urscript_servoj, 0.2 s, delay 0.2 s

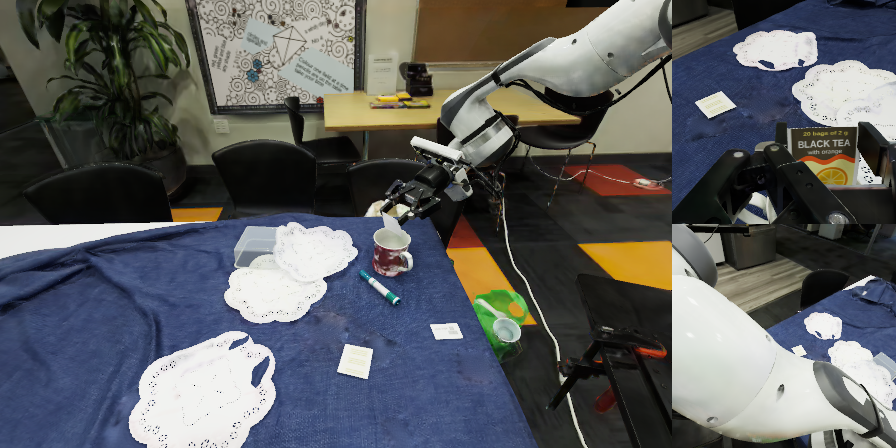R joints -60 63 17 -80 52 105 43, 597 -306 164, 52 78 -35, 83 -56 -1, 56. Camera 502 352 579, 28 -78 -56, -94 -33 -2
servoj([-1.0463, 1.0914, 0.2947, -1.3942, 0.9145, 1.8385, 0.7516])
rq_move(95)

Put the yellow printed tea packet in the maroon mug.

servoj([-1.0250, 1.2427, 0.2756, -1.2641, 0.9079, 1.8357, 0.7152])
rq_move(169)
